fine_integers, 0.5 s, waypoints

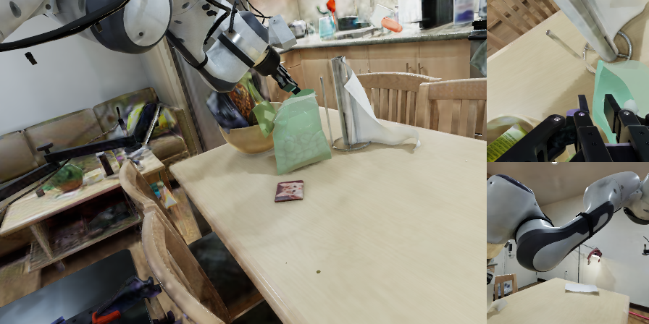R 791 445 241, 64 14 -75, -33 -84 -43, 23. Camera 239 -387 468, 34 85 -39, 86 -45 -24
79061,44460,24099,-25940,6758,-8973,2267

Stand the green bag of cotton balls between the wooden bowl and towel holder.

74946,42468,29300,-25987,6867,-9098,2266
